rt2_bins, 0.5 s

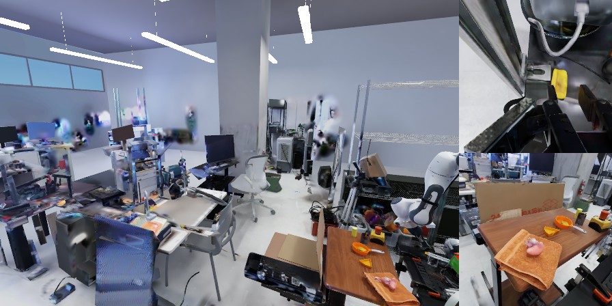R 218 -229 25, -55 -8 -83, -10 99 -4, 30. Camera 747 1379 888, 46 -86 -22, -88 -47 0

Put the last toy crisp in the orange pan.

0 128 128 128 128 128 128 169
